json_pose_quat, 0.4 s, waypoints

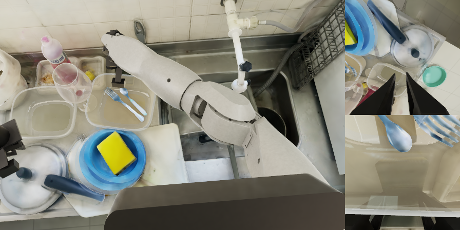R 675 176 27, 15 -2 -99, 16 99 1, 64. L 345 460 204, -12 -6 -99, -42 91 0, 24. Camera 155 38 1012, 30 -2 -95, -7 -100 0
{"right": {"position": [0.675, 0.176, 0.027], "rotation": [0.076, 0.080, 0.994, -0.002], "gripper": 0.064}, "left": {"position": [0.345, 0.460, 0.204], "rotation": [0.065, 0.217, -0.974, 0.015], "gripper": 0.024}}

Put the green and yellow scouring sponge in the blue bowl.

{"right": {"position": [0.694, 0.174, 0.128], "rotation": [0.078, 0.062, 0.995, -0.002], "gripper": 0.060}}
